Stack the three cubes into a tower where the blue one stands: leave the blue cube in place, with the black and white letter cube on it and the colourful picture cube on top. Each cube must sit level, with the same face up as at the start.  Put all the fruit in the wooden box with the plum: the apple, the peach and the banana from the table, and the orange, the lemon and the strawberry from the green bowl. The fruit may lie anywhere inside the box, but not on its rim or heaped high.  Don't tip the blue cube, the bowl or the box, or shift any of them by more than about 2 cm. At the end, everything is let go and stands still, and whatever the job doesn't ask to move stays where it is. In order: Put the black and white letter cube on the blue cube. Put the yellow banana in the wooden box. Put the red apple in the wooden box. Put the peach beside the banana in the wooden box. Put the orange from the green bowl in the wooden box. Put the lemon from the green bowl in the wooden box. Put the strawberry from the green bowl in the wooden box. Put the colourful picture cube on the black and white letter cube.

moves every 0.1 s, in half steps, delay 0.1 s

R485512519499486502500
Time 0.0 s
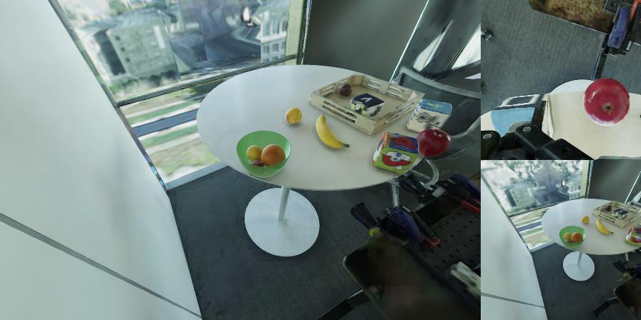C546 R644553357516599494427508432088e653458246

R470522538500470504500
R452534558499462506500
R443542569497462505500
R440544574495464504500
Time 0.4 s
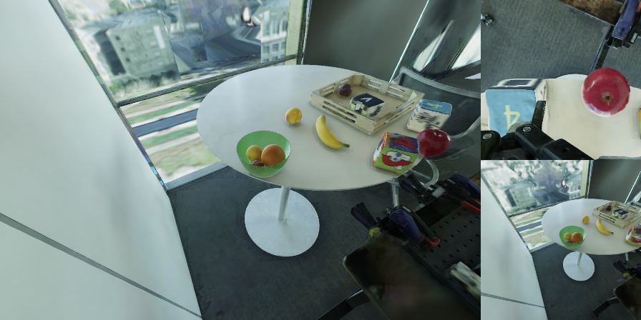C546 R641556361515599497436508424088e653456250

R442540580494464506500
R440538583494464506500
R442536582494466506500
R442536584494466506500
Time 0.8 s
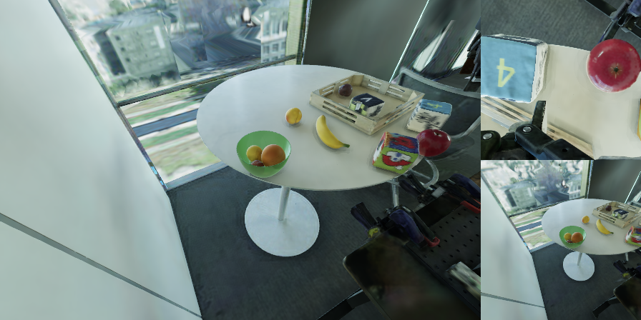C546 R632562371514599499450506413088e651452263

R442538584496464507500
R448534576496466507500
R447534578496464507500
R444534579496460507500
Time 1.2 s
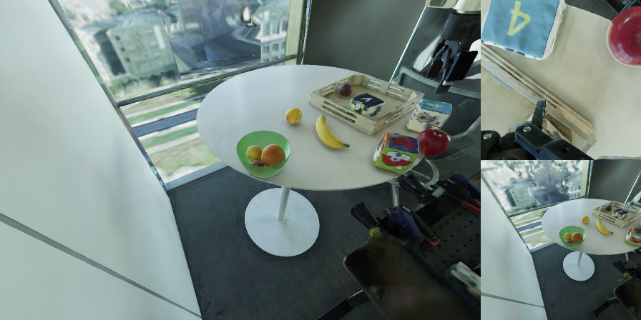C546 R624568380511599500466504406088e646450276

R453526568497468505500
R452530569497464505500
R451532571497460505500
R447532574498454508500
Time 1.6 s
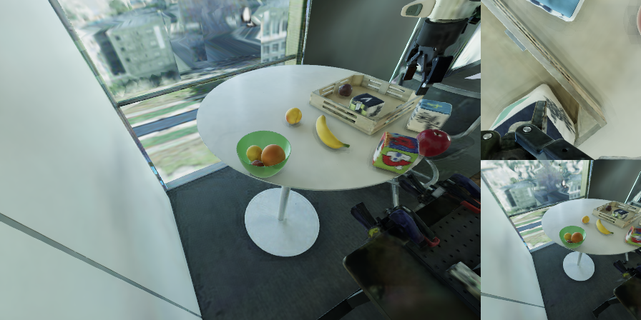C546 R617573388509600500483502401088e640450287

R449532575498452508500
R462524559497466505500
R467522555497466505500
R470518550499466506500
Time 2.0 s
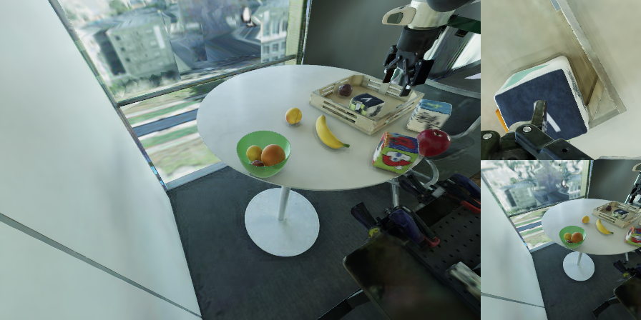C546 R611577396506600500504500400088e634451296

R471514543499468506500
R473512540500468504500
R475510536500470504500
R474508534499472506500
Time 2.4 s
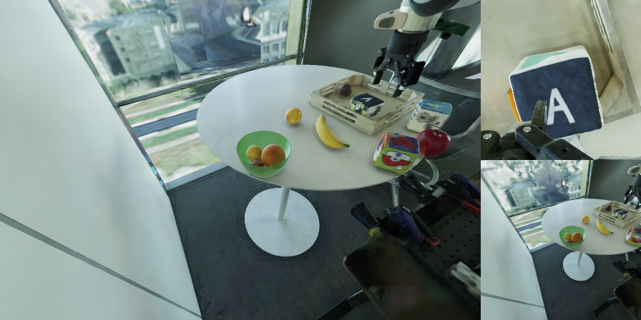C546 R608580401504600500520499402088e631453301

R476506530499476506500
R477506528502478505500
R478506527502478505500
R478506527500478504500
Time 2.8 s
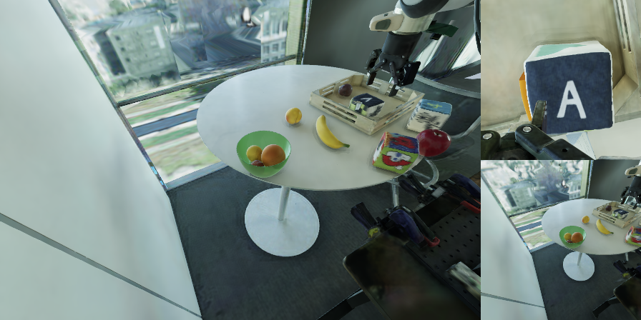C546 R606581403502600500531499405088e628454304

R480504523500482504500
R485502519500488504500
R488500516500494504500
R490498513
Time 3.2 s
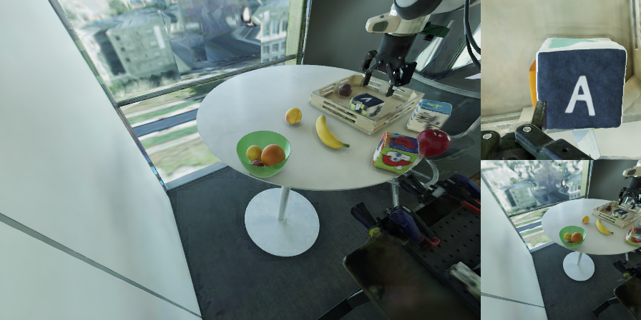C546 R605582405502600500539499408088e627455306

R491496511
R492496509
R495498509
R497500505
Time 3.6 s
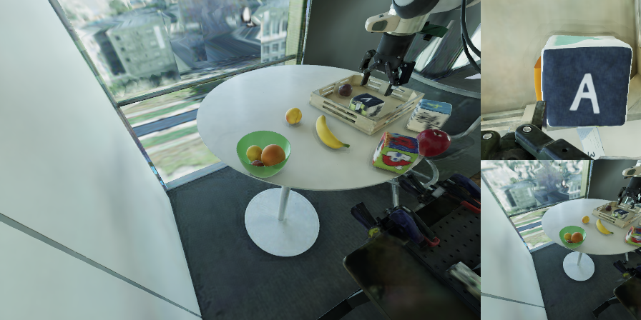C546 R604582406500600500539500408088e627455306

R500500504
hold
hold
hold
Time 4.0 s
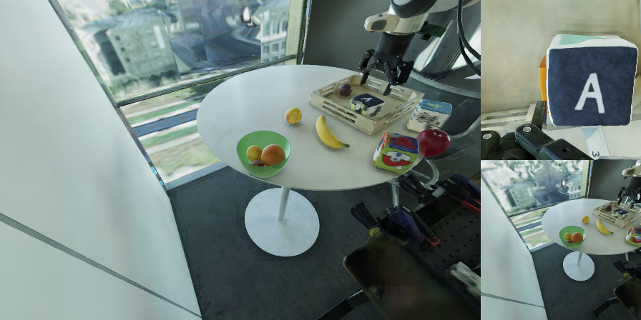C546 R604582407500600500540500408088e627455307

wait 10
R501516503
R501534510500498500500
R500548512
R500560516501496498500
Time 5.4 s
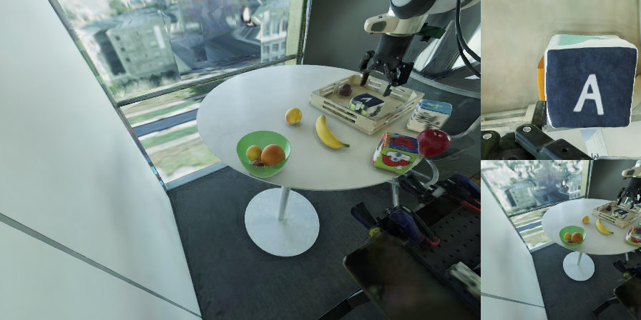C546 R604584406500600499540499408088e626456308

R499560518
R499556518
R499540518
R500532516
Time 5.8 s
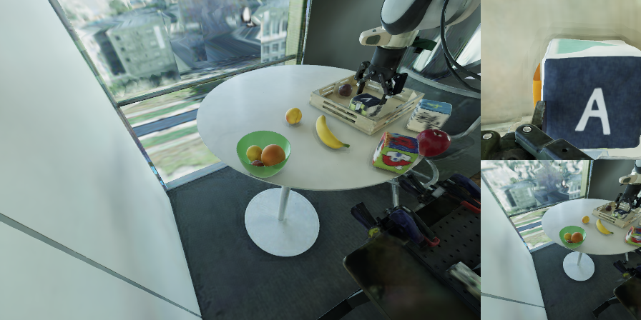C546 R604591407500600498541498409088e623458312

R500526516
R499524513
R499524513
R498524512
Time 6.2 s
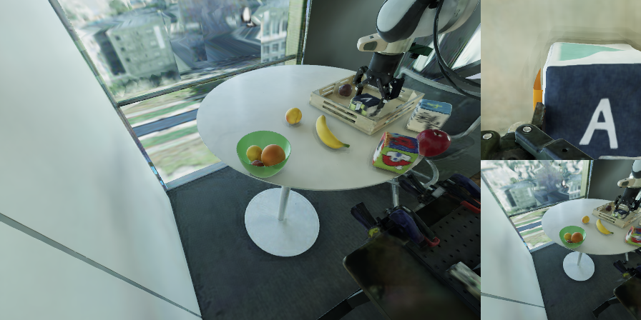C546 R604595407501600498541498409088e622459315

R499522513
R499520513
R500518512
R500514512
